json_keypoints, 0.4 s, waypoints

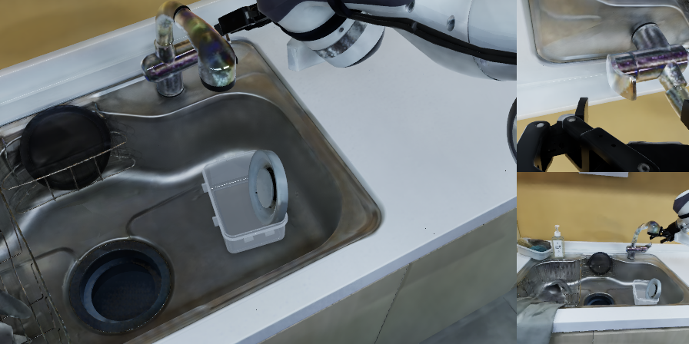R 818 -46 431, 64 34 -69, -18 94 30, 88. Camera 91 341 1153, 50 -30 -81, -51 -86 0
{"arm": {"points": [742.0, -87.5, 513.9, 827.8, -96.7, 414.6, 808.8, 4.1, 447.2]}}

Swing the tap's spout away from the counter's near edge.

{"arm": {"points": [697.2, -31.7, 562.8, 749.2, -42.9, 442.4, 761.2, 54.9, 487.2]}}
